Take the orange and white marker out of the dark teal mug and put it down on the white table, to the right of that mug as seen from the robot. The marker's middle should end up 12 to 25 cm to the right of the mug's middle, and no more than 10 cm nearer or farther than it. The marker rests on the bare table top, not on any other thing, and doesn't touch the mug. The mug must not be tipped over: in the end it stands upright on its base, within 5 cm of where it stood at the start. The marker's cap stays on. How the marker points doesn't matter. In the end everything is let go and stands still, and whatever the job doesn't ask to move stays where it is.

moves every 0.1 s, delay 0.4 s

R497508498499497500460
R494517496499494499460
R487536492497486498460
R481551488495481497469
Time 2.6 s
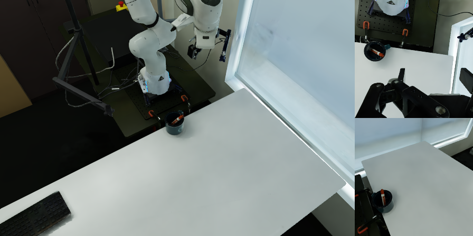C553 R524691482501593536575475562087e451634550

R475568485493475497479
R471578485492471496489
R470584487492468495500
R471586489491466494500
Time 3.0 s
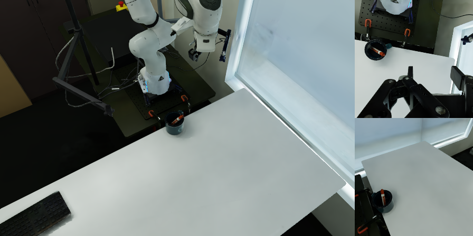C553 R523697481499593536570475567058e451634550

R473586490491466494500
R475585491491466494500
R478584493491466494500
R481583493492466494500
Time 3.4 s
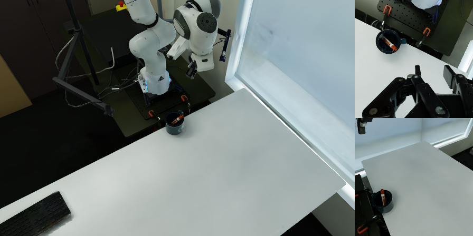C553 R516716476493595530552478582042e450635549

R485577494493469494500
R489571495494471495500
R494560496495476496500
R497550497496479497500
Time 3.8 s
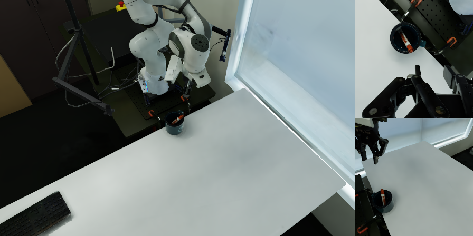C553 R507745471489598518518484597042e449635548

R500537497497484498500
R501528496497488498500
R502516496498492498500
R502508496499495498500
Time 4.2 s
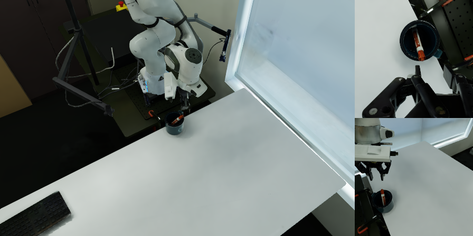C553 R504766470489599509491490599042e451633543

R502503497499496499500
R502500497499497499500
R502499497499498499500
R502499497
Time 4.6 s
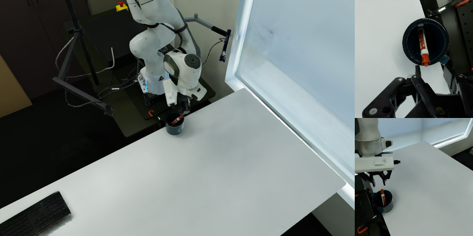C553 R503774470489599506481492598042e456632537

R501499497
R501500498
hold
hold
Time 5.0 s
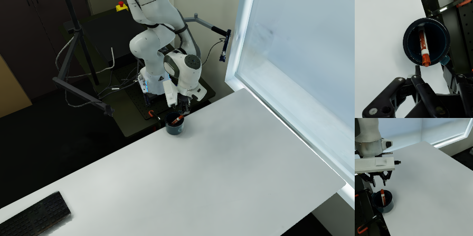C553 R503775470489599506479492597042e456632536

hold
hold
R499504500
R498509501500499500500
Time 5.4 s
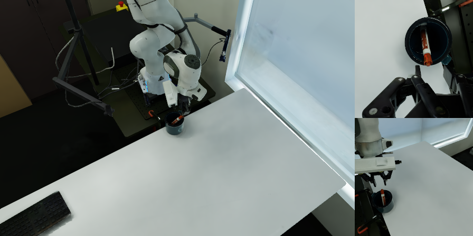C553 R504775470490599506478492597042e456632536

R497518502
R496527504500498500500
R496530504
R496531503
R496527501
R497523500
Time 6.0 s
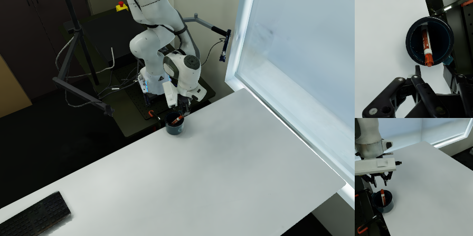C553 R504777469491599505477493597042e457632534

R497518500
R498514500
R498509499
R498505499
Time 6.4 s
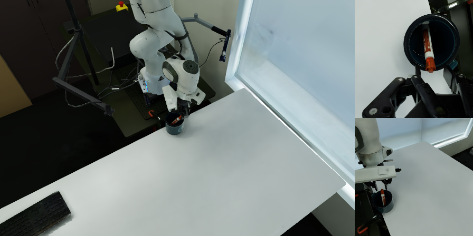C553 R503785470491599504476493597042e463631528

R499503498
R499501498
R499501498
R499501498
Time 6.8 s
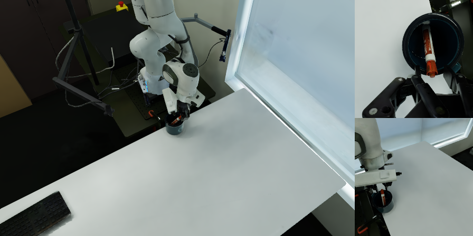C553 R503788471491599505476493597042e467631524

R499501498
R499501498
R499500498
R499500498
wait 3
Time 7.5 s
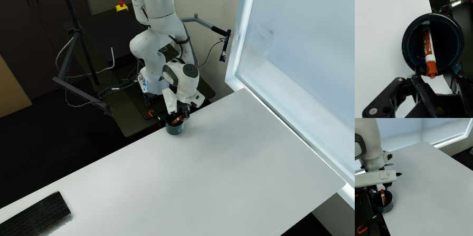C553 R503789471490599505476493597042e467631523

hold
hold
hold
R501499500500500500460
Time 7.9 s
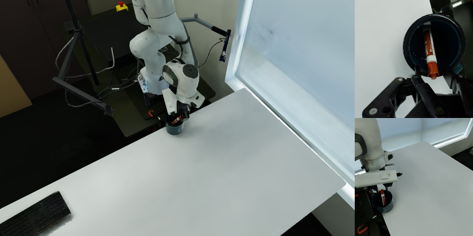C553 R503789470490599505476493597042e468632523

R501499500500500500460
R501499500500500500462
R500499501500500500472
R500499501500500500481
R500499501500500500482
R501493501500500500482
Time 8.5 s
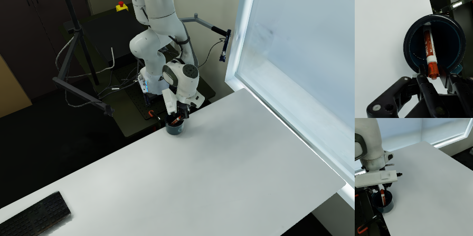C553 R503789470490599505476493597023e468632523

R503486501
R505471502
R507457503
R510438501500502503490
R512425501500505505490
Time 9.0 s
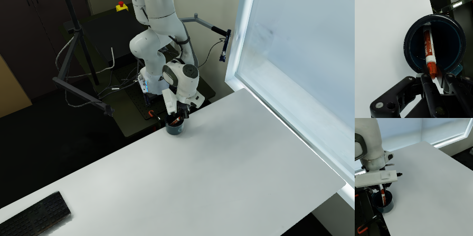C553 R503789470490599505476493597018e467631524

R502427486500511513490
R491435472500516520490
R474469457501520528490
R462501445502523533490
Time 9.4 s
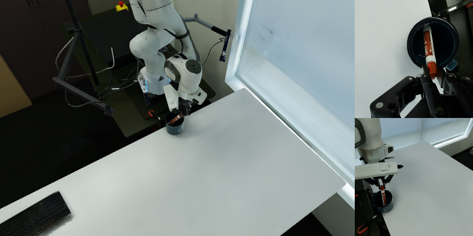C553 R504779468487599505476492597018e461631531

R456533442503524537490
R455552442504525539490
R458564444505525540490
R461568445504524539490
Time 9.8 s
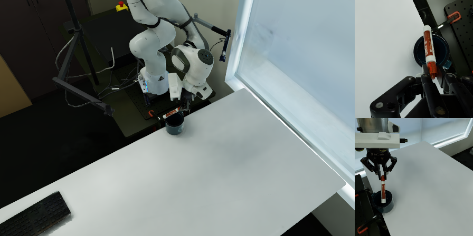C553 R500760460470595505493493599018e459632535

R464571448504520533490
R466572451503517527490
R472567460502511519490
R478560468502506512490
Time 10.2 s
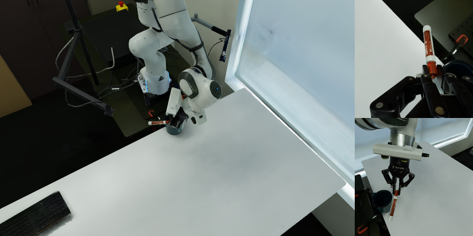C553 R485771445442580517520494598018e479636511

R488548479501503507490
R495539486500502504490
R500530491
R501525494
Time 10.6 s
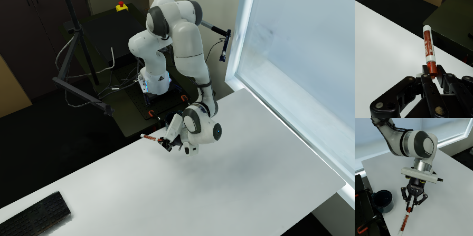C553 R475791433429564529536498593018e497654484

R501521496
R501518498
R501515499
R501513499
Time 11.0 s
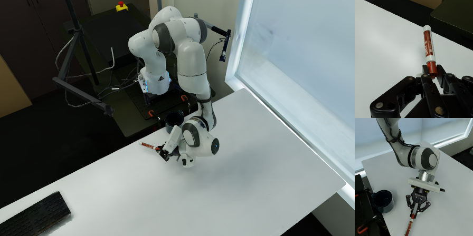C553 R473803429426560530538499593018e501665476

R501511499
R501510499
R501508500
R502506500
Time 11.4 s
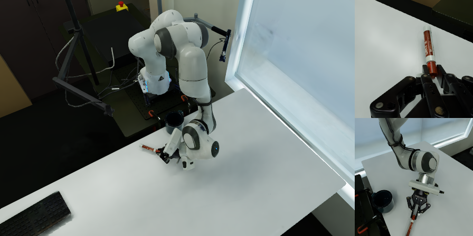C553 R473807429426560530537500593018e502668474

R502505501
R502505501
R502504501
R501504501
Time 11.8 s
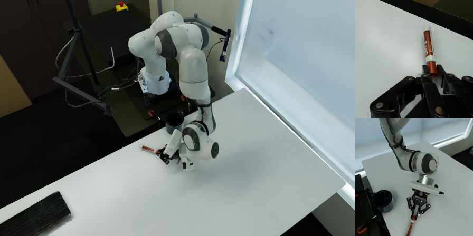C553 R473809429426560530537500593018e503669473

R501503501
R501502501
hold
hold
hold
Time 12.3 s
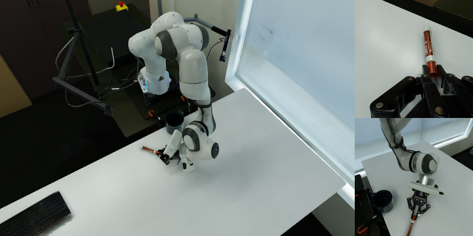C553 R473809428426560530537500593018e503670473

hold
hold
R500499500500499500537
R500499500500499500537
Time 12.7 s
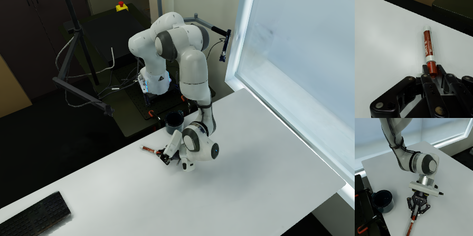C553 R473810429426560530538500592018e503670473

R500498500500499500536
R500498500500499500527
R502492499500499500517
R505486498500499500508
R510472496
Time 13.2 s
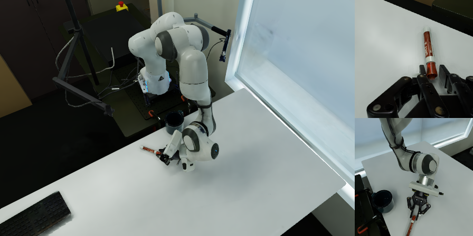C553 R473810429426560531538500592032e503670473

R514459495
R516448496
R516442498
R513449501
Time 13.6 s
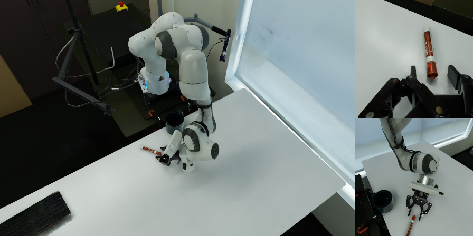C553 R474809428427561530538501592055e503669473

R510459503503500500500
R505473506504500500500
R502484507504500501500
R500491508504500501500
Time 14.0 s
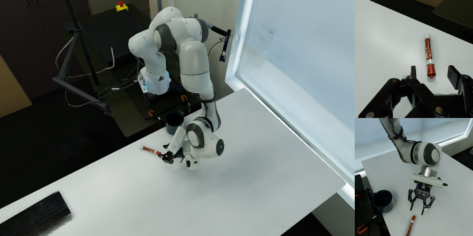C553 R478798425426561529538502592055e502664477

R500493508503500501500
R501494507503500501500
R501494507503499501500
R501494506
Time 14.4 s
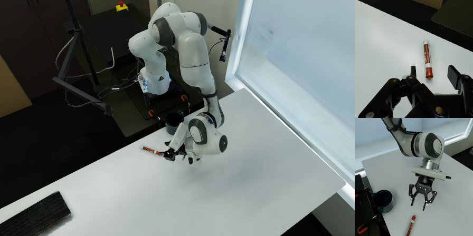C553 R479791424427562529538502592055e501660479

R501495504
R501496503
R500498502
R500499501
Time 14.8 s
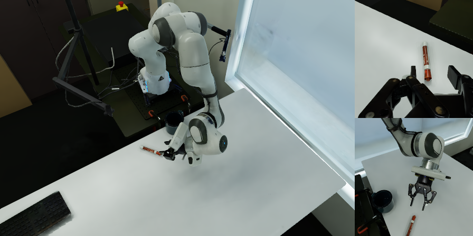C553 R479791425426560530538501592055e501660480

hold
hold
hold
hold
